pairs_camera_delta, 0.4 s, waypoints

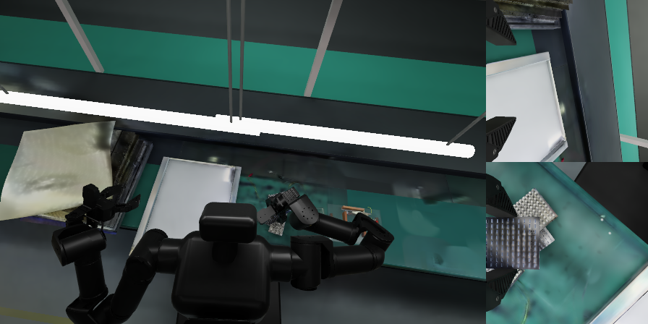R 146 234 1209, -3 41 91, -54 -77 33, 67. L -460 122 1074, 34 -33 88, 91 37 -21, 90. Camera 1260, 2 -51 -86

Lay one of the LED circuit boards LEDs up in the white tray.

R: position x=-25 y=-14 z=-18 rotation rx=-9.2 ry=-10.8 rz=+9.4 grip=-11 | L: position x=+49 y=-4 z=+14 rotation rx=-1.4 ry=+9.4 rz=-2.4 grip=-1
